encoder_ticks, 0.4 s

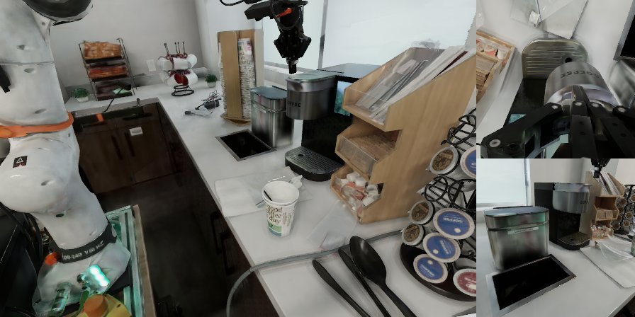R joints 3 9 1 -85 -2 100 -1, 636 35 361, 11 -2 -99, -8 100 -3, 0. Camera 196 -546 480, 34 80 -49, 90 -43 -8
2078,2150,2065,1083,2026,3189,2042,0

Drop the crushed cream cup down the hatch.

2039,2012,2027,834,2041,3284,2093,40
